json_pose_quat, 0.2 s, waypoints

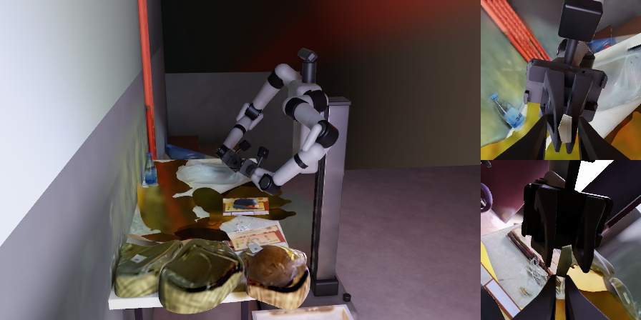R 312 142 178, -29 96 0, 67 20 71, 7. L 296 156 197, 29 -96 0, -78 -24 -58, 24. Camera 480 1865 840, -9 -93 -34, -100 10 0
{"right": {"position": [0.312, 0.142, 0.178], "rotation": [0.360, -0.169, -0.687, -0.608], "gripper": 0.007}, "left": {"position": [0.296, 0.156, 0.197], "rotation": [0.231, 0.413, -0.574, 0.669], "gripper": 0.024}}

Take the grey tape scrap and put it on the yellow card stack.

{"right": {"position": [0.311, 0.142, 0.179], "rotation": [0.361, -0.169, -0.687, -0.608], "gripper": 0.002}, "left": {"position": [0.295, 0.156, 0.196], "rotation": [0.231, 0.415, -0.575, 0.667], "gripper": 0.017}}
